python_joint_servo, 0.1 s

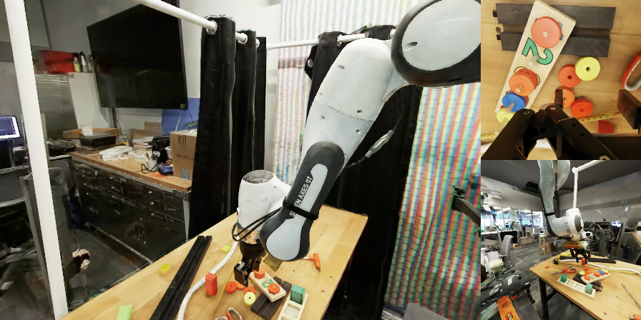R joints 11 24 -5 -134 -22 166 14, 547 55 100, 17 -11 -98, -21 97 -15, 55. Camera 136 468 606, 71 -65 -25, -68 -74 -1
arm.servo_j([0.191, 0.412, -0.091, -2.337, -0.383, 2.900, 0.250])
arm.gripper.move(0.055)

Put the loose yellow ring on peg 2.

arm.servo_j([0.379, 0.495, -0.268, -2.354, -0.495, 3.032, 0.461])
